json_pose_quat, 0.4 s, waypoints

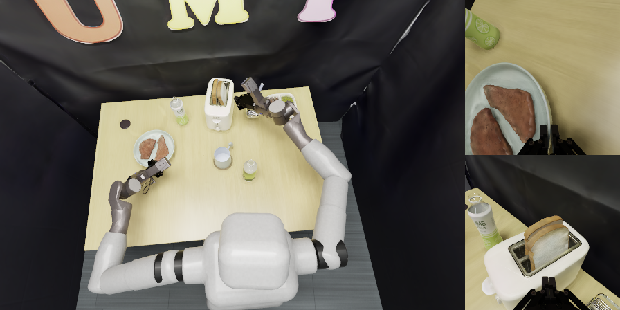R 688 -22 220, 62 63 -47, 72 -70 0, 0. L 451 361 60, 58 -33 -74, -79 -46 -42, 6. Camera 29 38 1234, 35 -2 -94, -8 -100 -1
{"right": {"position": [0.688, -0.022, 0.220], "rotation": [0.200, -0.789, -0.334, -0.475], "gripper": 0.000}, "left": {"position": [0.451, 0.361, 0.060], "rotation": [0.028, -0.775, 0.521, -0.357], "gripper": 0.006}}

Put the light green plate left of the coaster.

{"right": {"position": [0.689, -0.021, 0.220], "rotation": [0.201, -0.790, -0.333, -0.473]}, "left": {"position": [0.377, 0.307, 0.053], "rotation": [-0.015, -0.714, 0.602, -0.357], "gripper": 0.000}}
